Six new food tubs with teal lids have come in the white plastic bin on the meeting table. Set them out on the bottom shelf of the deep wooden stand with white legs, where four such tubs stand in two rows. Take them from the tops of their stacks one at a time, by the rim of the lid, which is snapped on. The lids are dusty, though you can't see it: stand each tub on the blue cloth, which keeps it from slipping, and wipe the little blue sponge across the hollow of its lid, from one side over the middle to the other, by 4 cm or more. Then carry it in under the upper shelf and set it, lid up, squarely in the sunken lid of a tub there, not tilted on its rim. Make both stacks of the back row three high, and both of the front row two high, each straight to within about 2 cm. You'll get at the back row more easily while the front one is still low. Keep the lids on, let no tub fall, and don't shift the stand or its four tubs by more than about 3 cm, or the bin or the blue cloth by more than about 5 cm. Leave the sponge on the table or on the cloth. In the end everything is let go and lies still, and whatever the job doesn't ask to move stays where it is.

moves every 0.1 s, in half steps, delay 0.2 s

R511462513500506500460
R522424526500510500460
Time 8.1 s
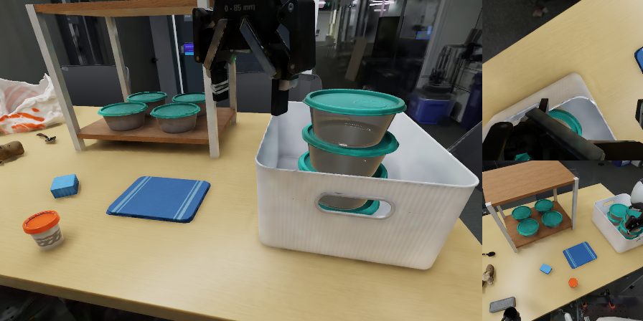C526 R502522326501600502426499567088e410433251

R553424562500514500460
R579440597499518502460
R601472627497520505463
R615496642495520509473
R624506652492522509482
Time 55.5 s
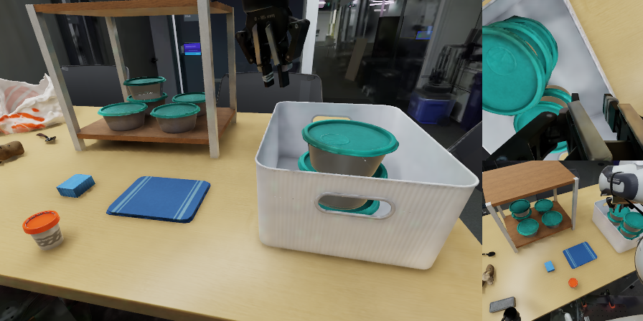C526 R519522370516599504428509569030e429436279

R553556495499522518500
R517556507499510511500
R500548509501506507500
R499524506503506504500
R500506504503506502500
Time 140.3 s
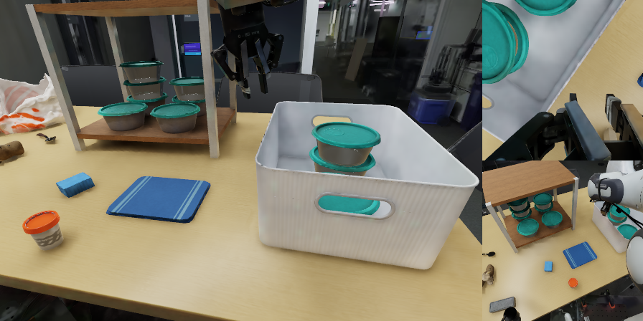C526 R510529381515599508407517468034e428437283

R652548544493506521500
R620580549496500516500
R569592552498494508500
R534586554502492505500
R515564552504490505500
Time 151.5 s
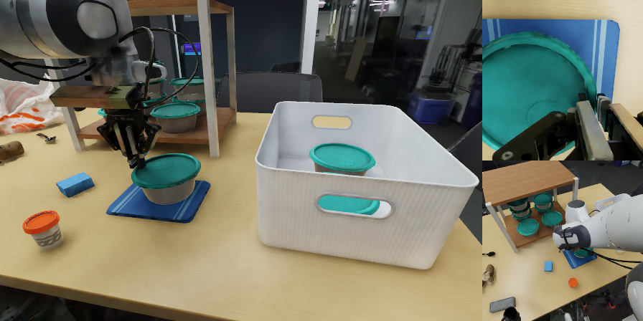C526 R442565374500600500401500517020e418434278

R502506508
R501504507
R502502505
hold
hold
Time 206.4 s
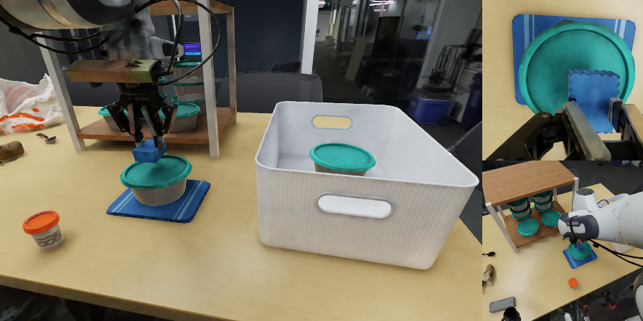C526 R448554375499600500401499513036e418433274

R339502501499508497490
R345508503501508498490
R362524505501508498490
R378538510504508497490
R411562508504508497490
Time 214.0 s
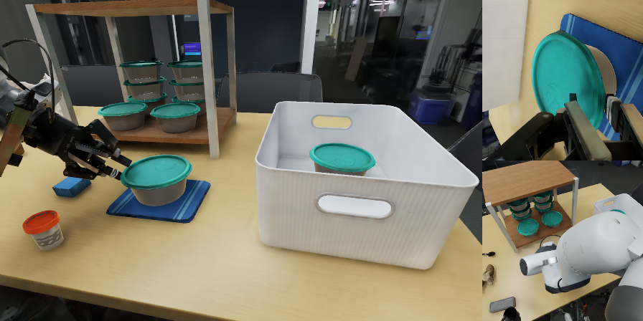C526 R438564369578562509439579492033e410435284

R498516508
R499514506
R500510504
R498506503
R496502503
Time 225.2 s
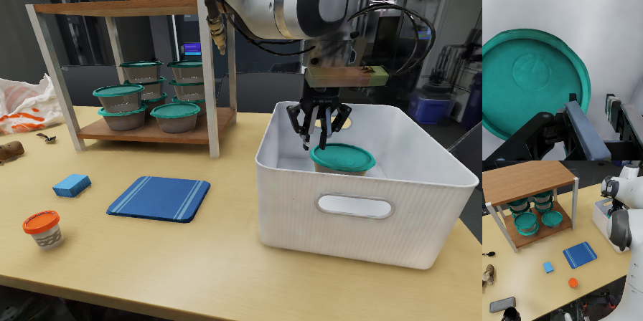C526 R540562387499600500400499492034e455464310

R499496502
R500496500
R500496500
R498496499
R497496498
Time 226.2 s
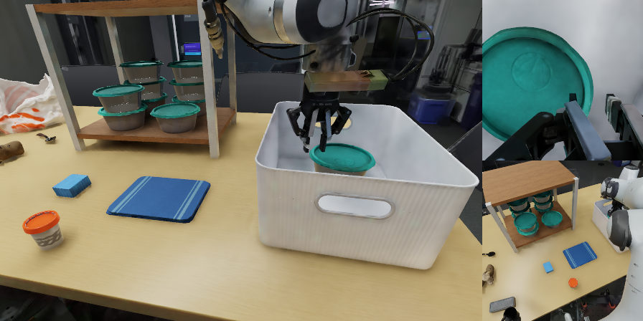C526 R541563388499600501400499492034e455464310

hold
hold
hold
hold
hold
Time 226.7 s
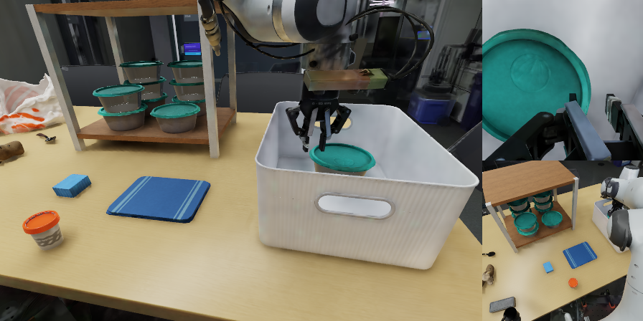C526 R540563387499600501400500492034e454463310

R503512504
R504524505
R504532505
R504536505
R505532507
R505526507
R505518507
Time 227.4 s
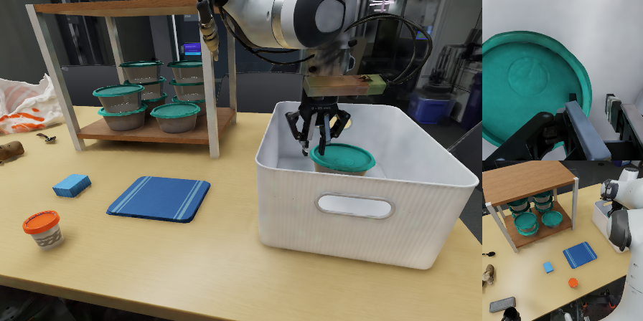C526 R540565387500600501400500493034e455464310

R505512507
R505510507500500500490
R505510507500500500490
R505510507500500500492
R505508507
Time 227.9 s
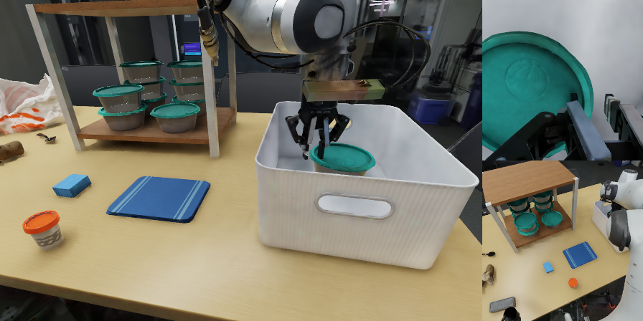C526 R540567387500600501400500493028e455464310

R505506507
R505506507
R503506506
R503506506
R503506504
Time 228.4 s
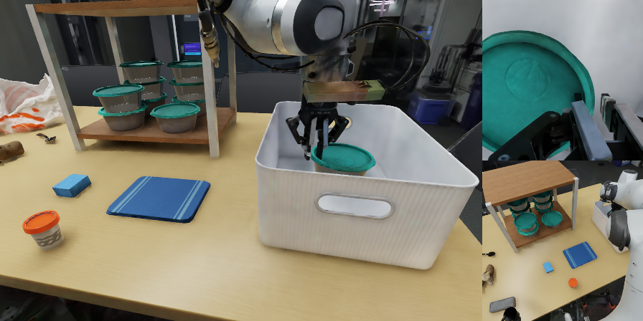C526 R541568387500600501400500493024e455465311

R501506503
R498506499499500502476
R498504499499500502476
R497504498499500502479
R496506495499500502488
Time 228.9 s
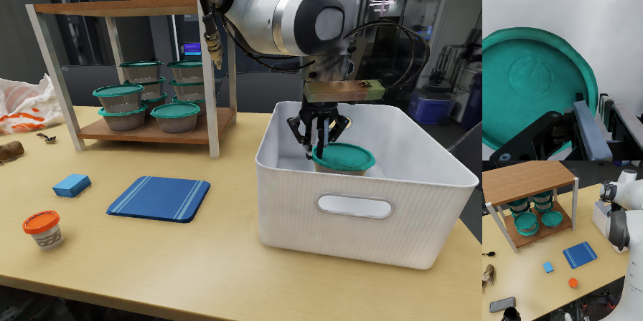C526 R541568388500600501400501492017e455466311

R495506493499500502495
R495506493499500502495
R495506493499500502495
R495506493
R495506493
R495504493
R495504493
R495468493
R495430493
R495376493
R494330490
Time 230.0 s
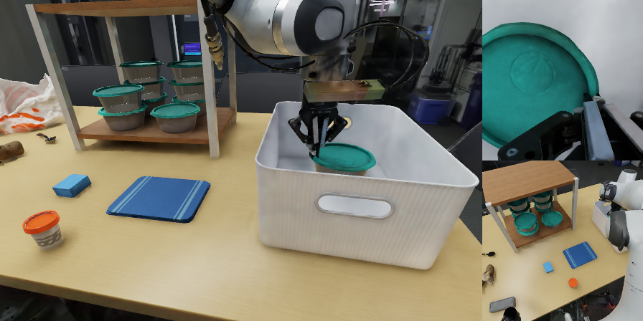C526 R541567389501600501400501492005e455465311

R493300484
R494290478
R487302474495502502495
R482316471494504499495
R458352469492506498495
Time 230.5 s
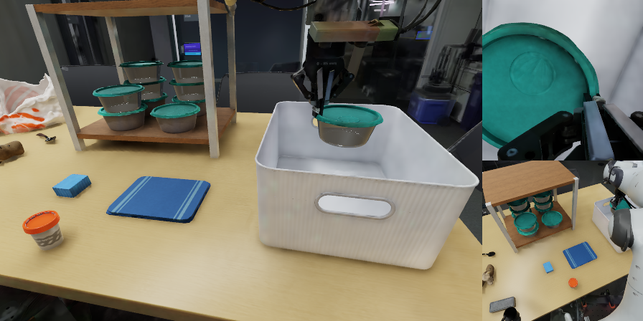C526 R541540391499600503400499491005e453461308

R433382467492508498495
R392422463492508498495
R360452456492510498495
R327478445492512498495
R312492438495512497495
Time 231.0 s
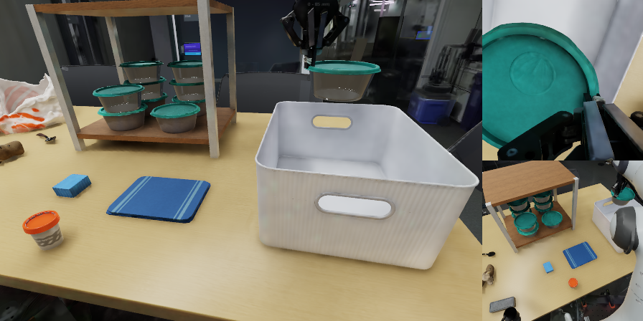C526 R532517391499600504400499494005e448455304

R307506431495512497495
R307514424496512495495
R312526422497512496495
R316536423498512495495
R323546424498510495495
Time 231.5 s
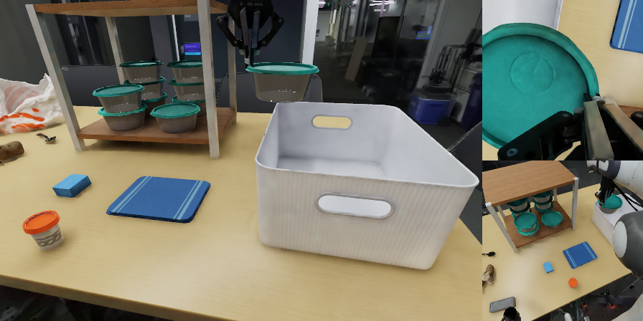C526 R500518390497600501400497502005e433441292

R327554424499510493495
R332562427498510492495
R337568427499510490495
R342570430500510491495
R346570432500510491495
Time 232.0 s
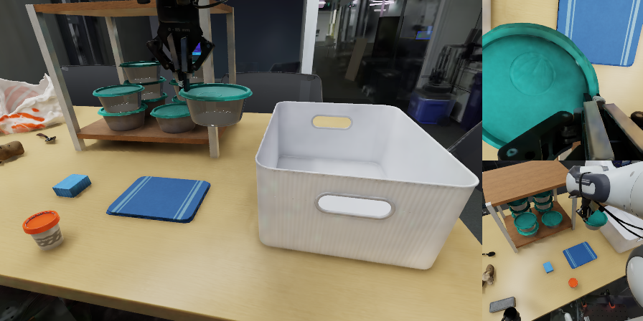C526 R467528385496600500400496509005e421434278

R367578435500510491495
R387586439500508491495
R433598449501506494495
R468606455501504494495
R495590463501502494495
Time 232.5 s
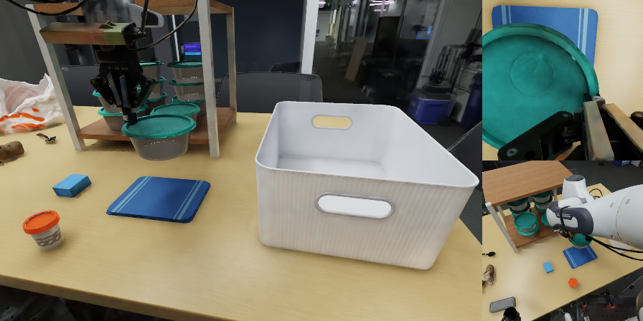C526 R439544380497600500401497515005e416433272

R503576470
R505544475
R506520478
R506502478
R506494478498498495495
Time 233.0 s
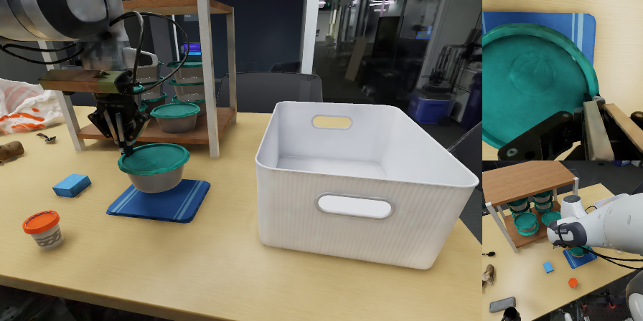C526 R436560378497600501401497516005e416434276

R506494476498498495495
R506494476498498495495
R506494476
R505494480
R503494483
R501494489
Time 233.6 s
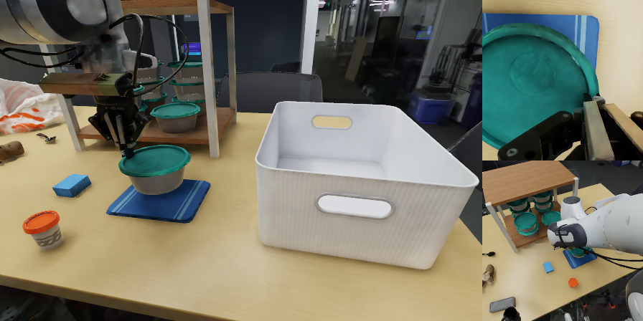C526 R436560377499600500401499516005e416434276

R501496494
hold
hold
hold
hold
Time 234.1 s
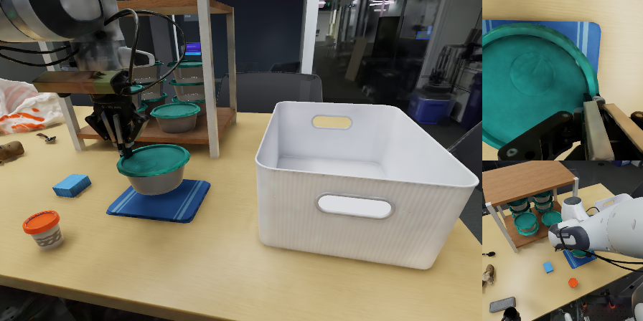C526 R437559375500600501401500516005e415433274

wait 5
R500502504
R500502504
R500502504
R500502504
R500500504
R500500504
R500498504
hold
hold
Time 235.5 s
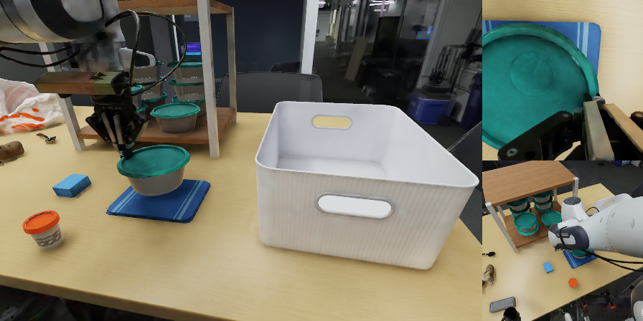C526 R437559375500600500401500516005e416433274

R499512502
R501524503
R502530505
R501534510
R502528513
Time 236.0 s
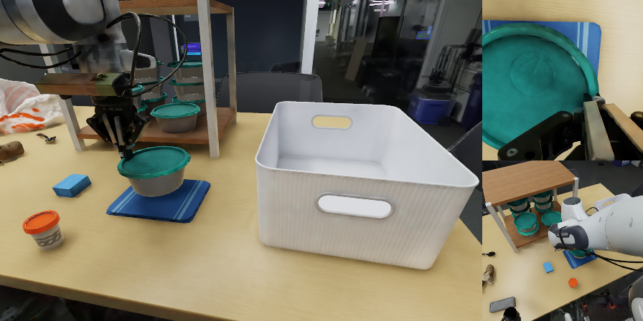C526 R437561375499600499401500516005e416433275

R504522514
R503514511
R503506511505500498495
R504502509505500498525
R504502509505500498525
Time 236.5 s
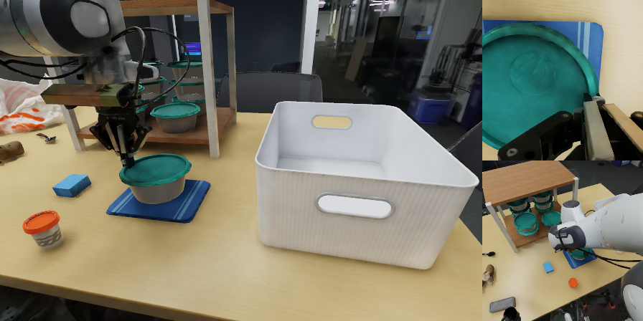C526 R437565375499600498401499516005e417434279

R502502508505500498523
R503502504504500497514
R502504501503500499505
R501504498
R500504496
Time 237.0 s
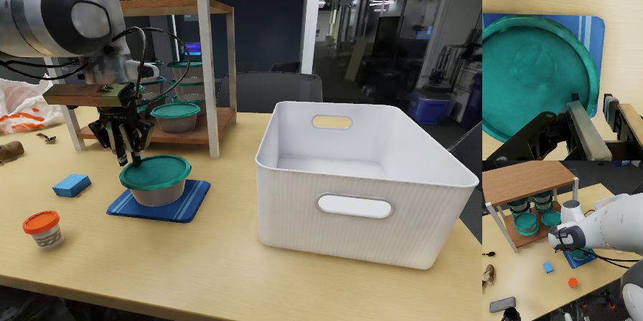C526 R437565377499600500401500515030e417434279

R498502495
R498502495
hold
hold
hold
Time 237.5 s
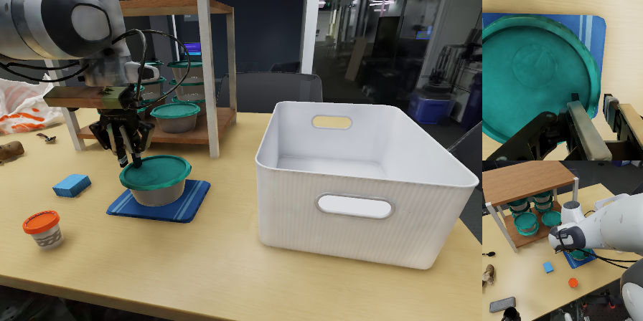C526 R437566376500600500401500515030e417434279

R494470499
R487444499
R454440500500502500540
R420444499498500499540
R378464501497500501538
R351484499496500503529
R344502495496500503520
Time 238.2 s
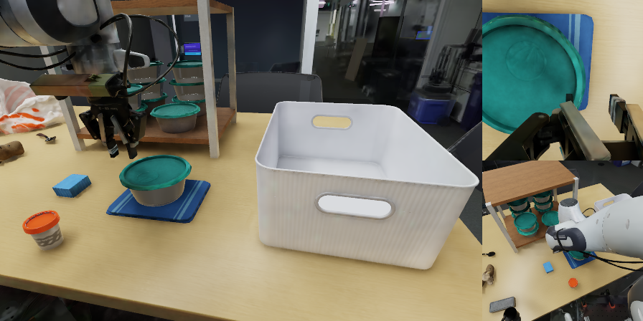C526 R432559378501600502401500516046e415433275

R345514494496500503511
R370546494
R393576499
R430592502
R459594504
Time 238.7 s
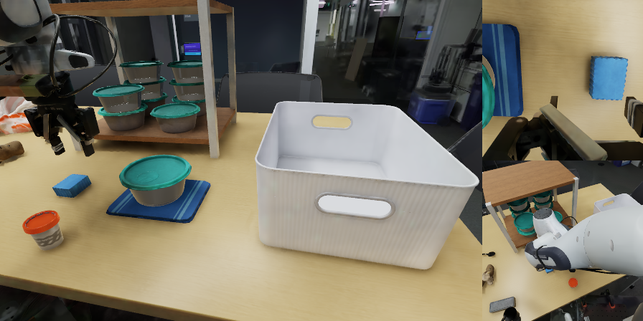C526 R405561378501600502401501515070e411433275

R480566507
R489538508
R493514508
R495502509
R495498509
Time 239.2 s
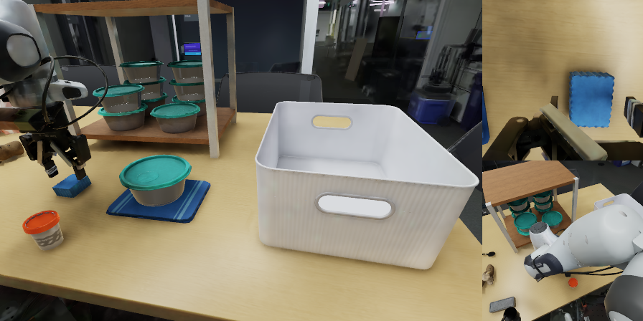C526 R398574377500600501401500516070e412436285

R495498509
R496498507
R495500504
R495502502
R496502500
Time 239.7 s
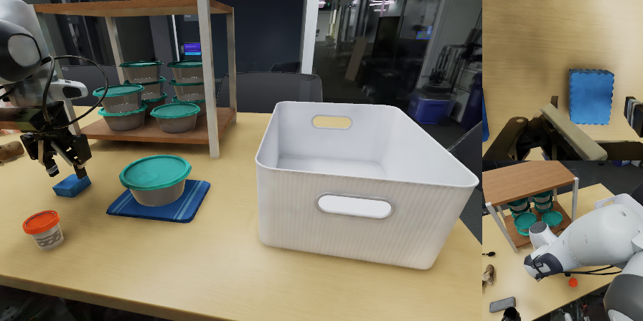C526 R398574378500600502401500516070e412436285

hold
hold
hold
hold
hold
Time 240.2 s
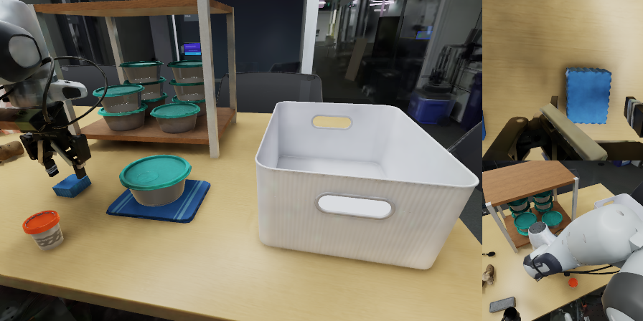C526 R397574379500600501401500515070e412436286

R502514501
R504528505
R503534506
R502534508
R503524511
R503514511
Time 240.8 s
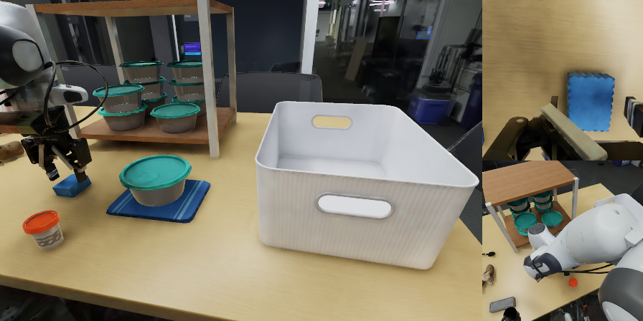C526 R397577378501600499401501515070e412437288

R506506510503500502494
R506502510503500502494
R505502507
R504502505
hold
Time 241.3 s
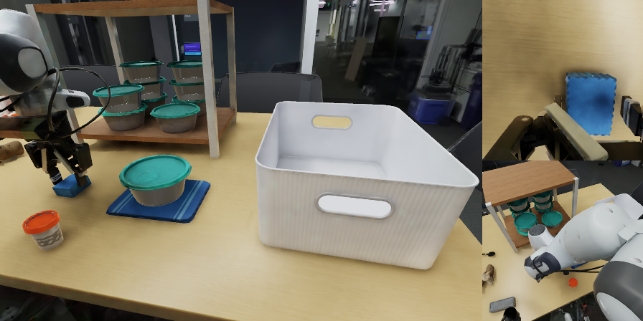C526 R397579379500600500401500515064e412437290

hold
hold
hold
hold
hold
R501500498500498500460
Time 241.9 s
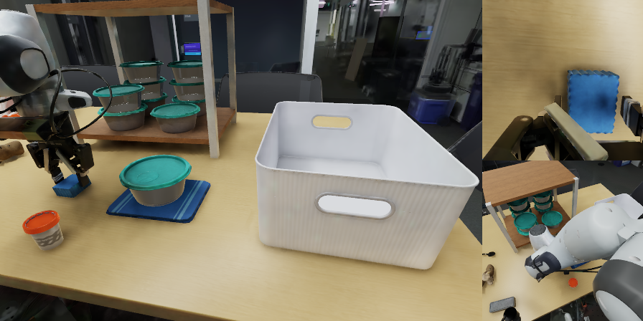C526 R398579379500600500401500516064e412438291

R501500498500500500460
R501500498500500500460
R498500499500500500460
R498500499500500500460
R499500497500500500464
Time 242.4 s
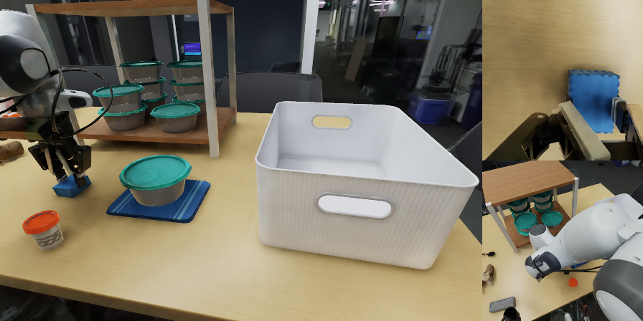C526 R398579379500600500401500515039e413438291

R499500497500500500464
R499500497500500500464
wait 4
R499446497
R499392497
R500342496
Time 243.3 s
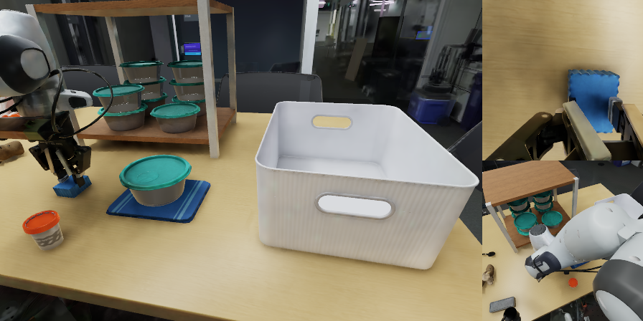C526 R398579379500600500401500515036e412437289

R500310496
R518322487
R537348479498496499490
R580404471497492501490
R616446469496490503490
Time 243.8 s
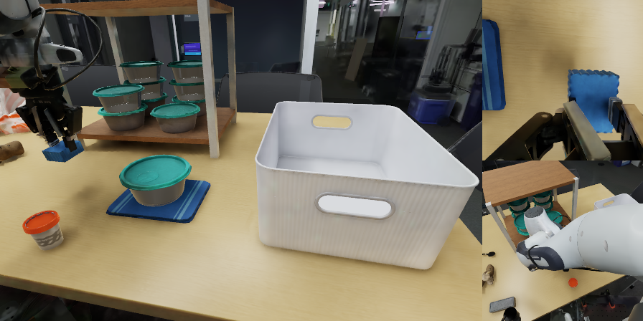C526 R400554381501600502401500514036e410433275

R645482466496488503490
R659504461496488503490
R656514459496486503490
R652516461497486501490
R624522471500488500490
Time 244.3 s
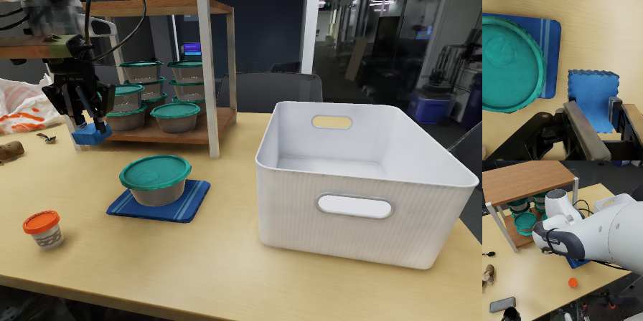C526 R424546376500600501400500507036e412432267

R598530481501490498490
R558544491499492497490
R529556498499494497490
R512564502
R508566502
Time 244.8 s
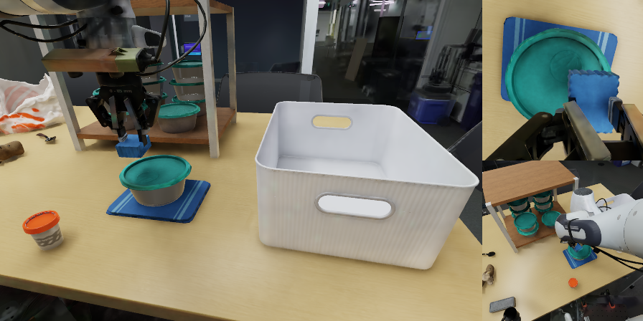C526 R444552371498600501400498502036e415432268

R508562502
R508560502
R508538502
R510520503
R508508502
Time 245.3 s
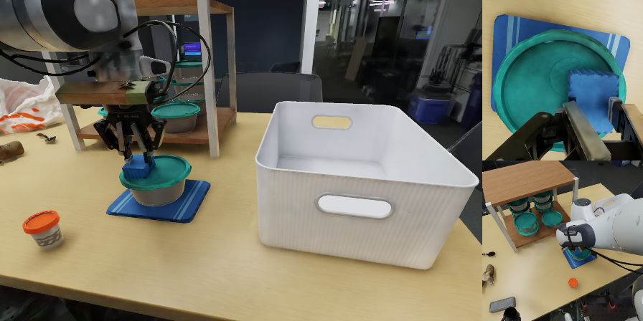C526 R444563371498600501400498501036e417433274

R508506502
R508504502
R508504502
R524504502
R540504502
R554504502
R565504502
R568508501
R569508504
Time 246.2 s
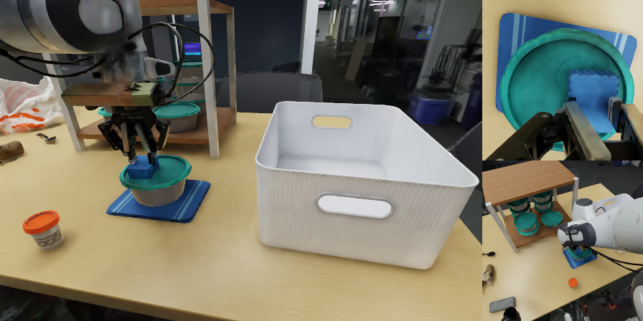C526 R447563371498600501400498500036e418433275

R566508505
R566508505
R553510504
R537510504
R522510506
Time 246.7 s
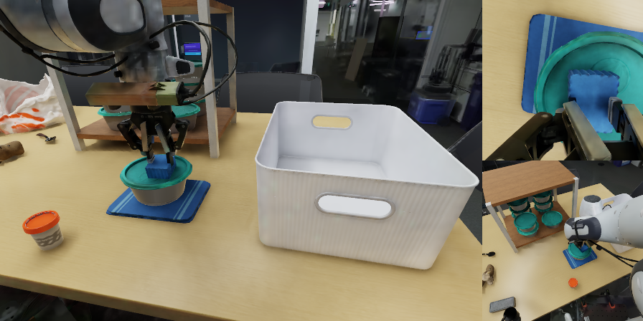C526 R457563371498600502400498501036e420434276

R516508504
R516508504
R516508504
R514506503
R512506500
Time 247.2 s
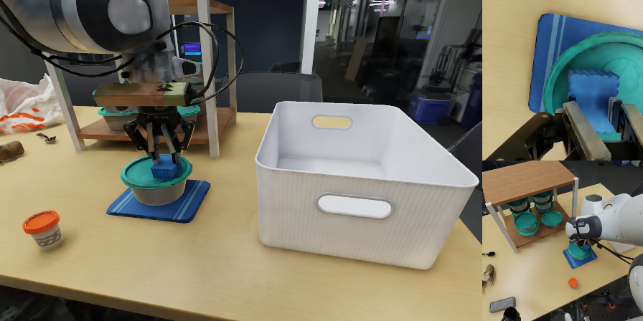C526 R459563371499600502400499500036e421434277

R508506498
R508504498
R508504498
R496472495
R484440491
R447428496
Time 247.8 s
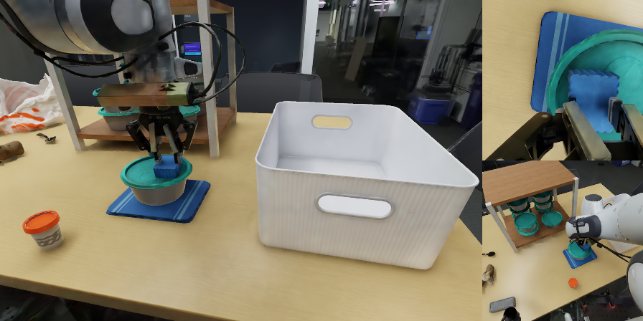C526 R460563372499600502400499500036e421434278

R412422501498496499490
R366438510498494499490
R338456515498494499490
R327476513498496499490
R325490510500496500490
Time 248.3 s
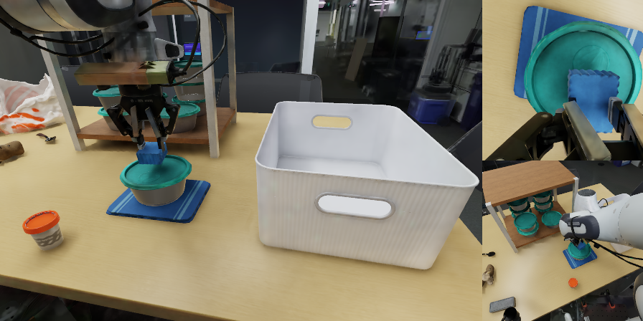C526 R449555374499600501400499495036e417433274

R328502505500496500490
R331510504500498500490
R346524505502500501490
R360538509502500501490
R395560508
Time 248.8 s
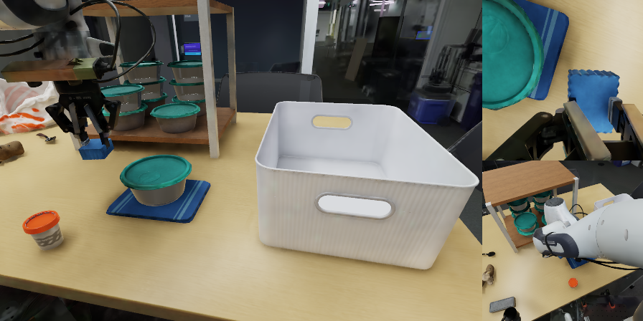C526 R417555378501600500401501487036e413433274

R421578506
R454598504
R477610501
R488596500
R491578500
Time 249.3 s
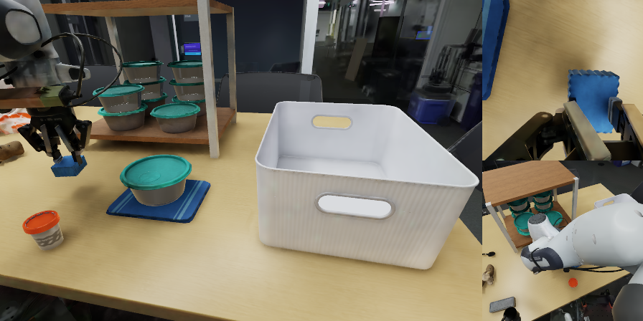C526 R400568379500600500401500485036e411435282

R495542502
R497516501
R499498502
R498494499
R498494499503504499535
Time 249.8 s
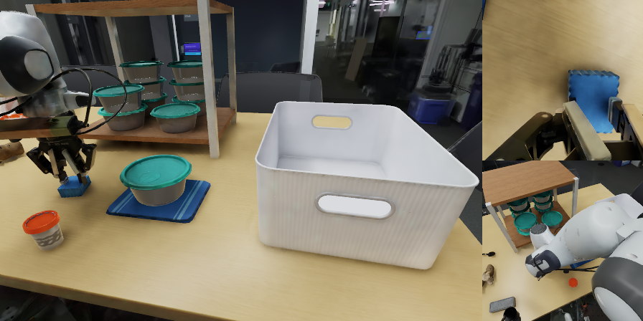C526 R399580379499600499401499485036e413438291

R498494499503504499534
R498494499503504499534
R498494499503504499527
R498494499503504499518
R498494499503504499509
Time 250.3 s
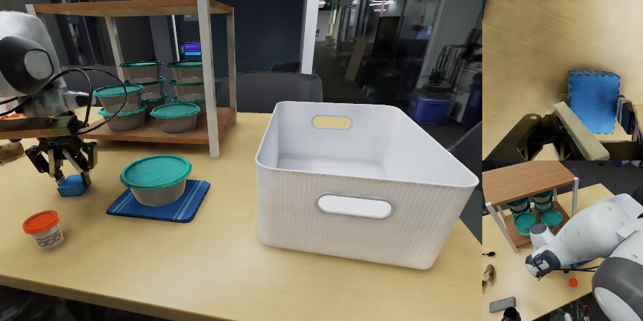C526 R399580380499600499401499485056e413438291

R499496497
R500496496
R498496495
R500494496
R499494497
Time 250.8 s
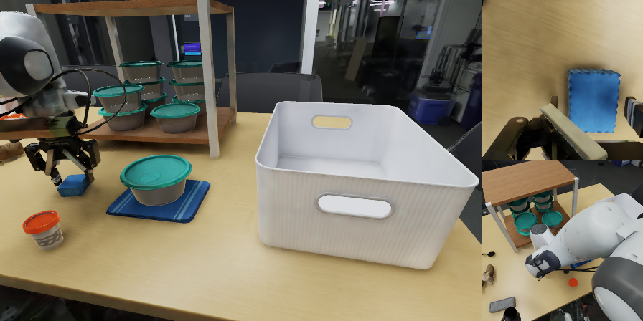C526 R399580380499600500401499487070e413438291

R499494497
hold
hold
R505456496499500493464
R510410494499502486464
